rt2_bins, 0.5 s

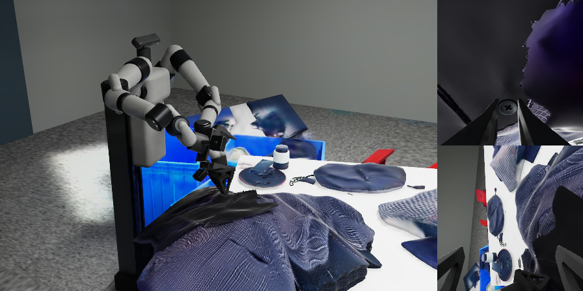R 506 -425 432, 68 61 -41, -4 -53 -85, 89. L 427 -248 207, 19 -5 -98, -81 56 -18, 18. Camera 923 -1648 927, -33 88 -34, 94 35 0

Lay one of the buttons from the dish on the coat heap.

0 128 128 128 128 128 128 3 128 127 120 128 128 128 164
